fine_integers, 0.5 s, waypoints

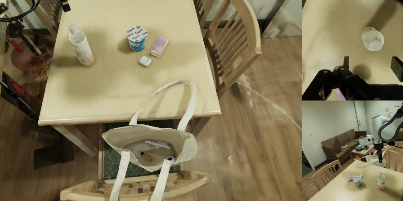R 444 -79 326, -1 -7 -100, -33 94 -6, 70. Camera 560 -702 740, 13 44 -89, 96 -27 1
44365,-7936,32641,5223,-30729,1014,7017

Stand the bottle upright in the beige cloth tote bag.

43946,-4857,23687,8822,-29495,338,6952
